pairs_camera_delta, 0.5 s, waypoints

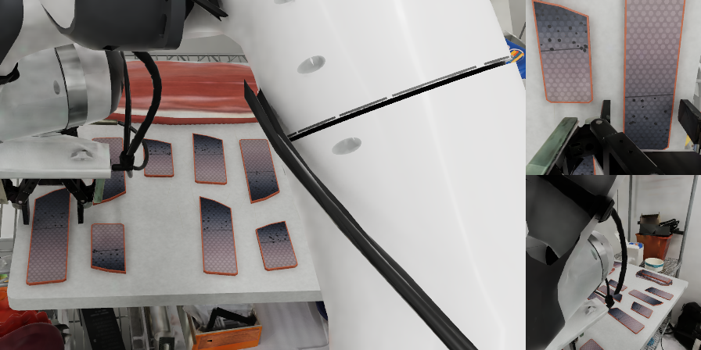R -280 55 969, -13 77 63, -98 0 -21, 65. Camera 744, 13 -75 -64

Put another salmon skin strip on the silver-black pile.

position x=-5 y=+3 z=+5 rotation rx=+1.1 ry=+0.6 rz=-0.4 grip=-1
